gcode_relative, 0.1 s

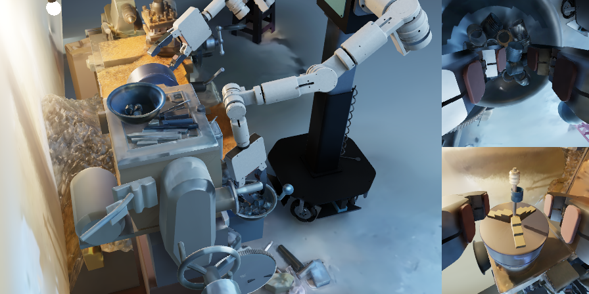R 817 -112 1002, 82 40 -40, -46 4 -89, 101. L 582 495 717, -18 2 -98, -92 -36 16, 46. Base. Head 0 35. Camera 1124 1806 2258, -22 -71 -67, -96 29 0

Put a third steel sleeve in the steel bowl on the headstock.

T1 G91 G1 X0.0 Y0.0 Z0.0 A0.0 B0.0 C0.0 S100.7
T2 G91 G1 X3.5 Y-4.1 Z0.1 A-1.2 B-0.6 C-2.4 S46.4
